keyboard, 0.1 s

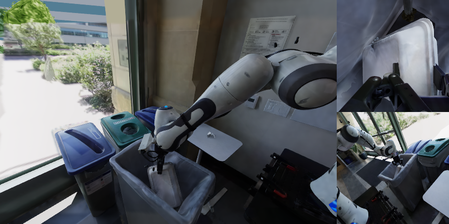R -7 588 513, -3 100 -7, 5 8 100, 50. Camera 698, 3 44 90, 100 -6 0

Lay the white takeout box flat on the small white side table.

> a1 r12 x38
